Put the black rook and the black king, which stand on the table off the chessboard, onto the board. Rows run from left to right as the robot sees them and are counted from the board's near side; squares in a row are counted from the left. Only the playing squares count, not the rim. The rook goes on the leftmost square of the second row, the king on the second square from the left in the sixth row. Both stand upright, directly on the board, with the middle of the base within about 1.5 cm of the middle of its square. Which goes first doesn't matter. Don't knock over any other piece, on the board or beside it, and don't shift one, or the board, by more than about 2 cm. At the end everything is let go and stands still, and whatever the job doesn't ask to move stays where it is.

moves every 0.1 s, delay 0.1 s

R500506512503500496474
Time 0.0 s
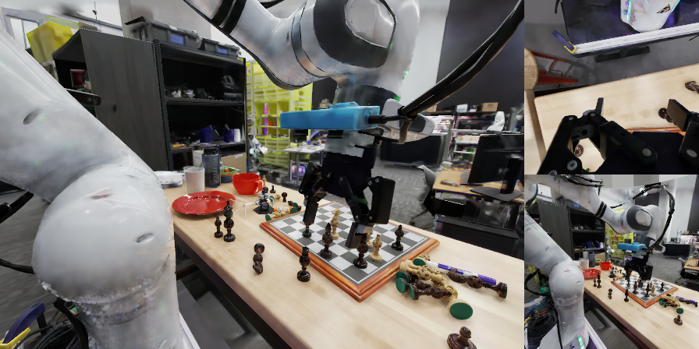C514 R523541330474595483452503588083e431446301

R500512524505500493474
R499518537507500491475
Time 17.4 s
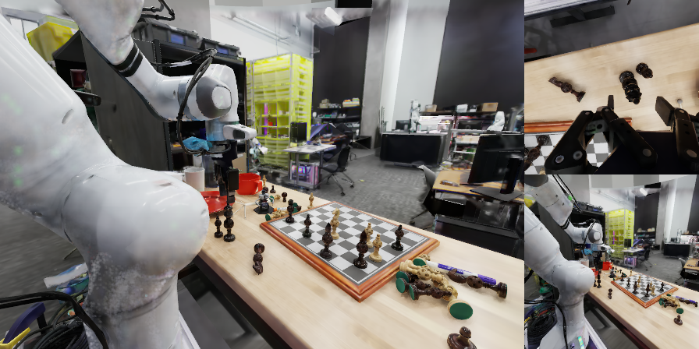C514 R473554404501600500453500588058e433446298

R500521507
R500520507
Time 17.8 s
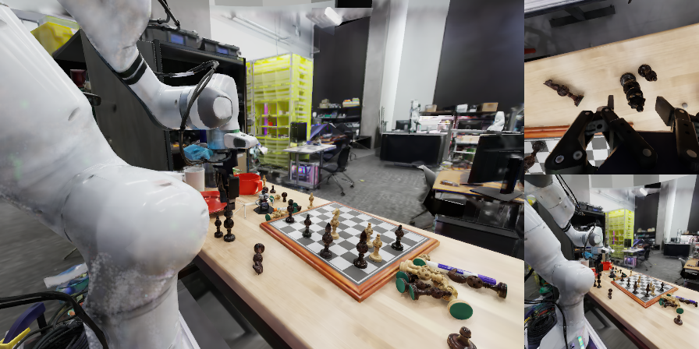C514 R473559404500600500453500588058e434445301

R499518506
R499517506
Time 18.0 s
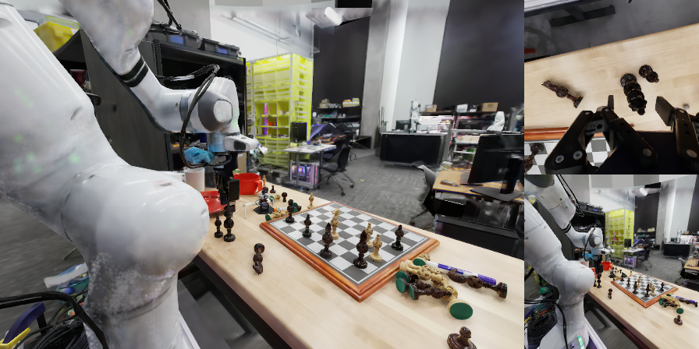C514 R473560404500600500453500588058e435445302

R499517505
R500515505
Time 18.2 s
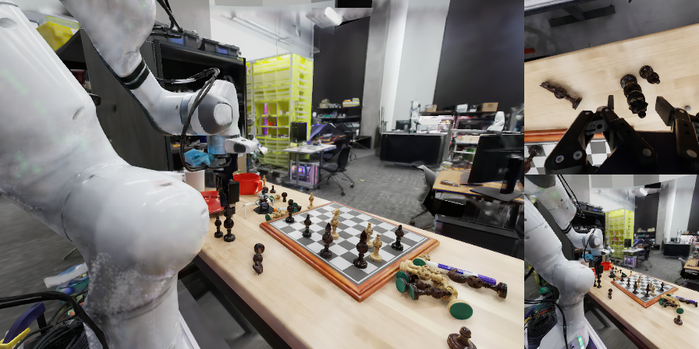C514 R473562404500600500453500588058e435445303

R500512505
R500509506
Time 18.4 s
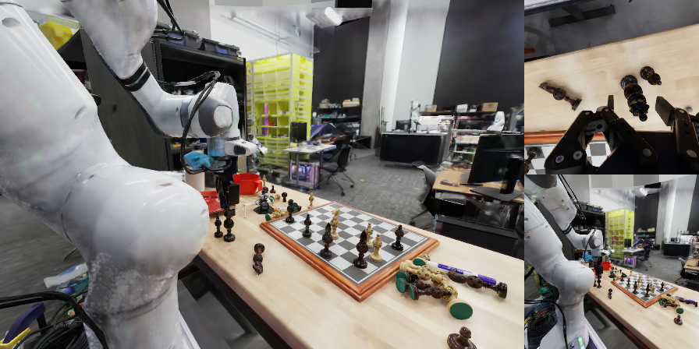C514 R473563404500600500453500588058e435444303

R500507506
R500507506
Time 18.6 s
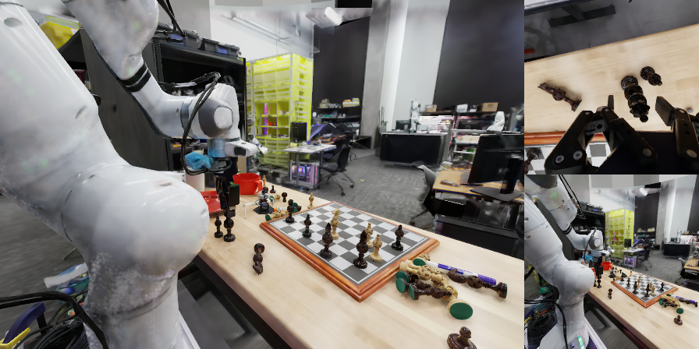C514 R473563404500600500453500588058e436444304

R500506505
R500505503
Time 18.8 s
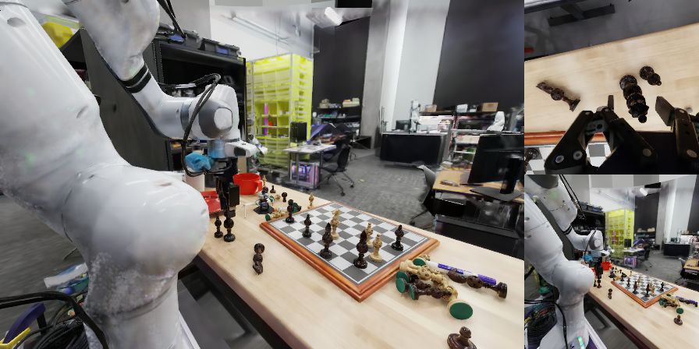C514 R473564405500600501452500588058e436444305

R500502502
hold
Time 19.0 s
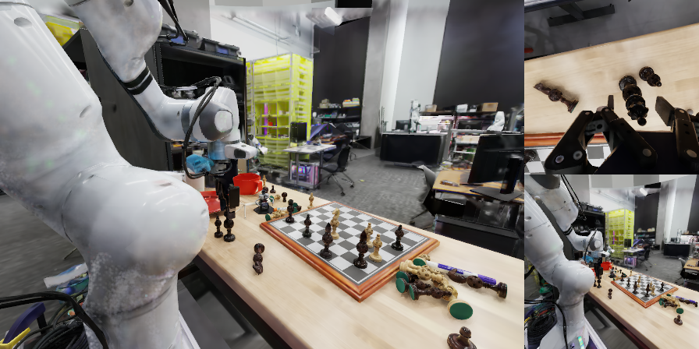C514 R473565405500600500452500588058e437444306

R501498502
R501497502
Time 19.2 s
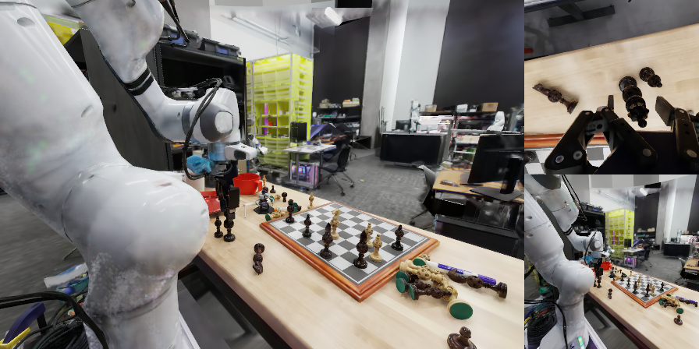C514 R473566405500600500452500588058e437443306

R501497501
R501497501
R500498500
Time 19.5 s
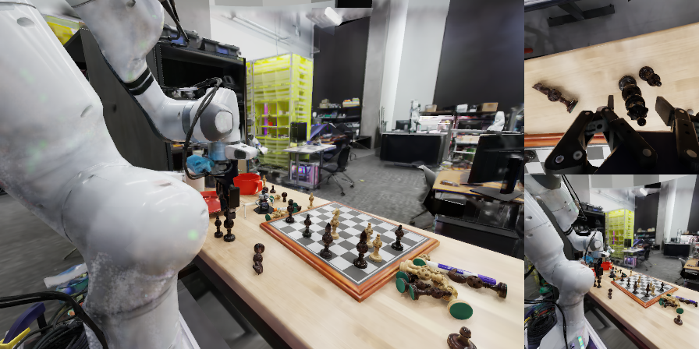C514 R473565406500600500452500588058e437443306

hold
hold
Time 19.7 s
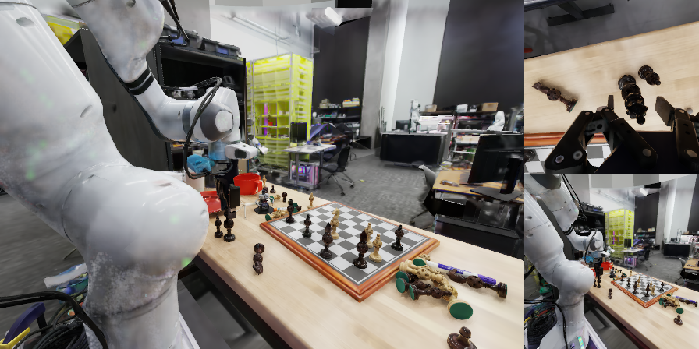C514 R473565406500600501452500588058e437443306

hold
R500499499499500500460
R500499499499500500460
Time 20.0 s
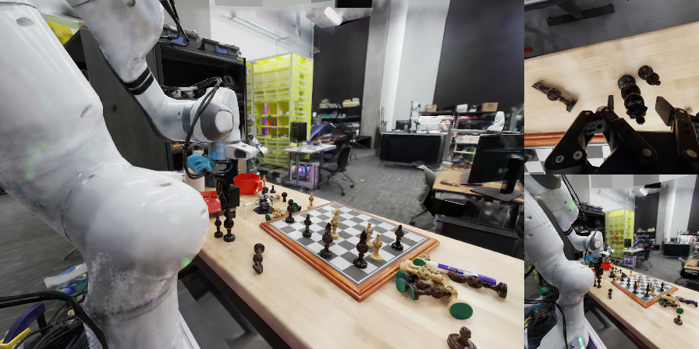C514 R473565406500600501452500588058e437443306

R500499499499500500460
R500499499500500500460
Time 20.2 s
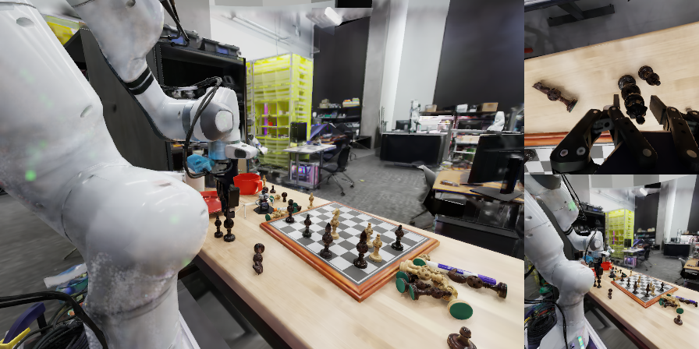C514 R473565406500600500452500588037e437443306

R500499499500500500470
R500499499500500500473
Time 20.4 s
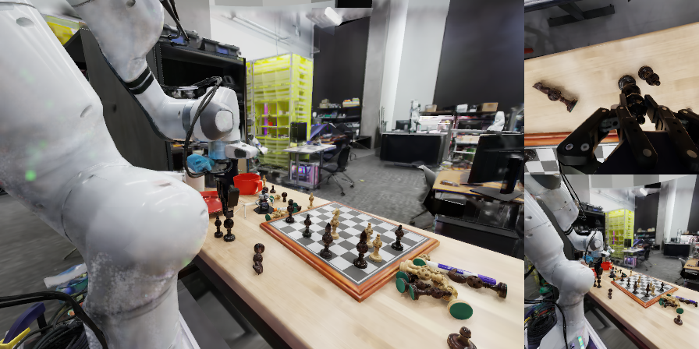C514 R473565406500600500452500588027e437443306

R500494499500500500473
R501489500500500500473
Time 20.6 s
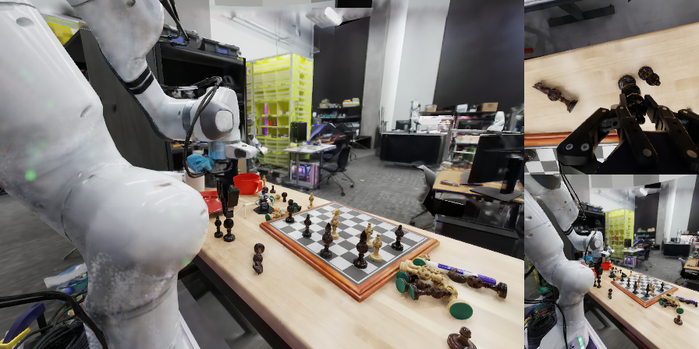C514 R473565406500600500452500588027e437443306

R502481501
R504474501
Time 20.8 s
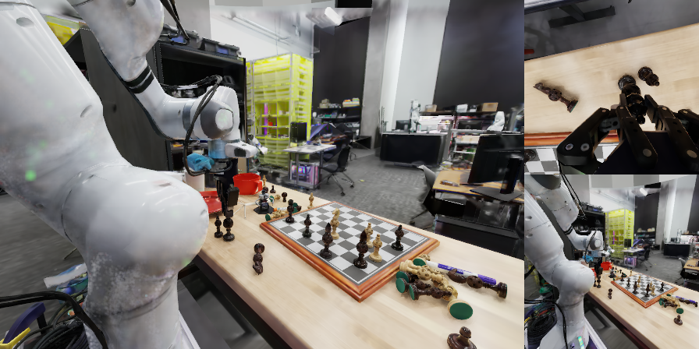C514 R473564406499600499452500588027e437444306

R512467504
R520462507
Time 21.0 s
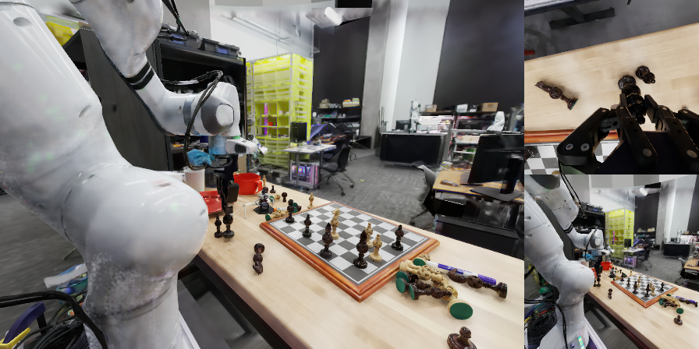C514 R473561407499600499453500588027e436444306

R530464511
R538467515
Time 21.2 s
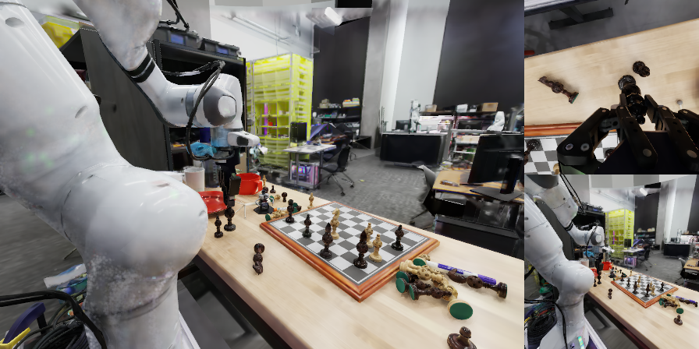C514 R475556408498600500453499588027e436444305

R541472517
R542477519
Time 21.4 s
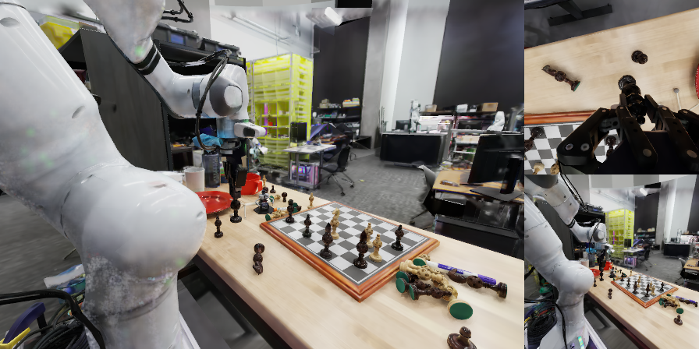C514 R480550410499600501453499589027e436444305

R542482523
R543485525
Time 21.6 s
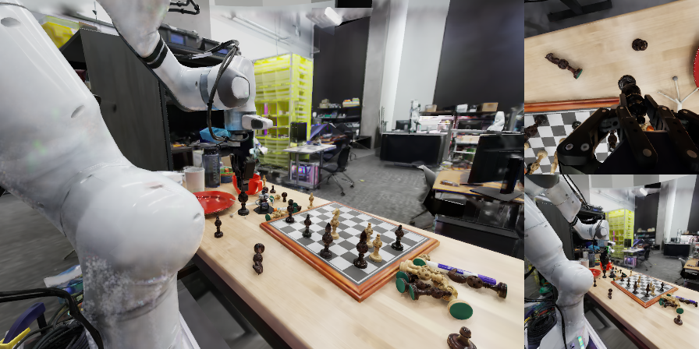C514 R485546413500600502454498589027e437443307

R544487526
R545487527
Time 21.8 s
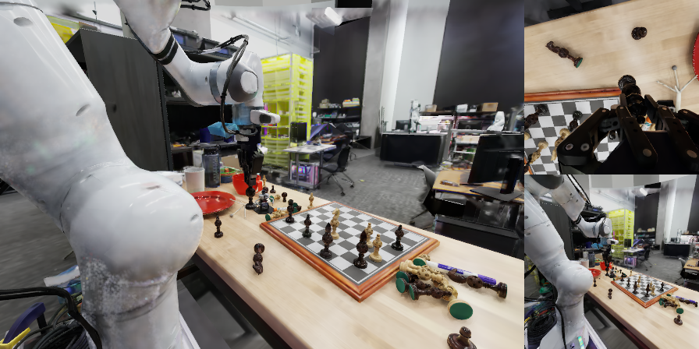C514 R491543416500600502454498589027e439442311

R545487527
R546488526
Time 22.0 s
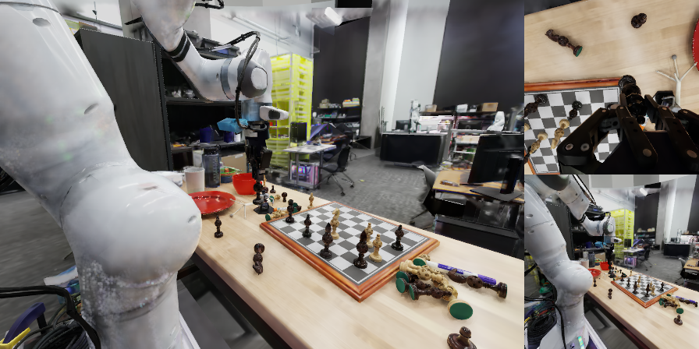C514 R497540419500600502454498589027e443442315

R547490525
R547492525
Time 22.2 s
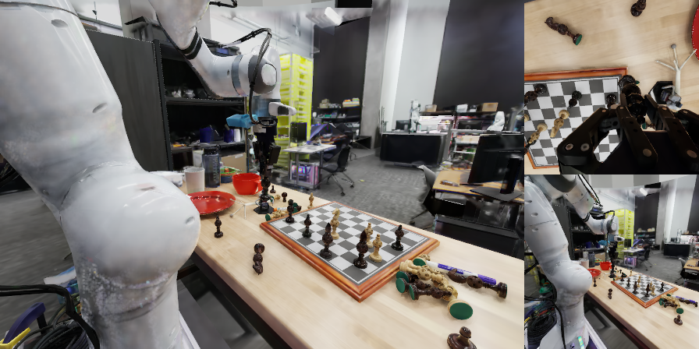C514 R503538423499600502454498589027e447441319

R549495524
R550498524
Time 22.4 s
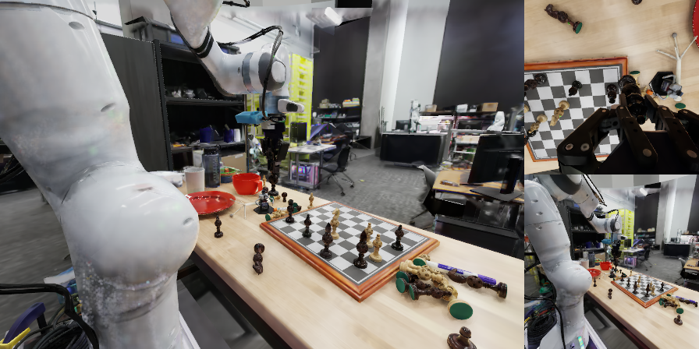C514 R509536426499600502454498589027e451441323

R550500523
R551504522
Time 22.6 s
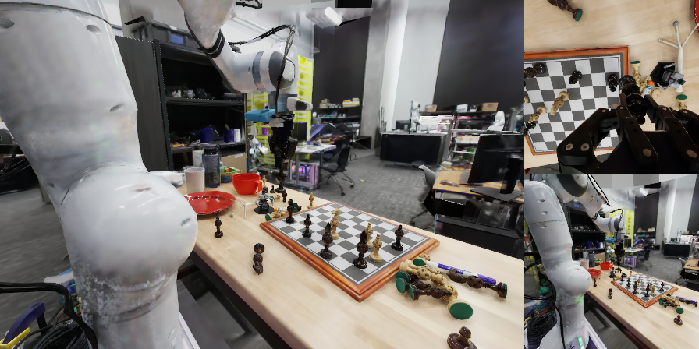C514 R516534429499600502454498589027e455441327

R552508520
R552510519
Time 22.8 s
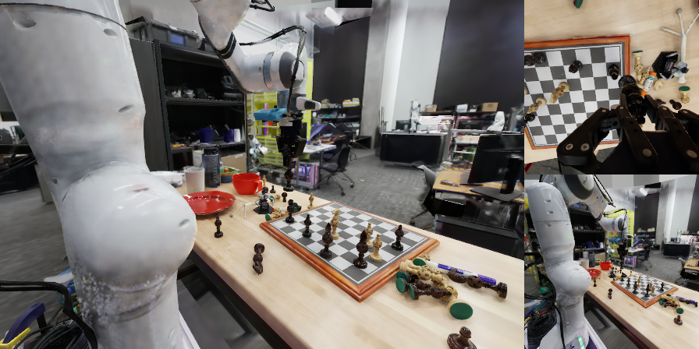C514 R523534431499600502454498589027e460442330

R551516517
R550520515498498499490
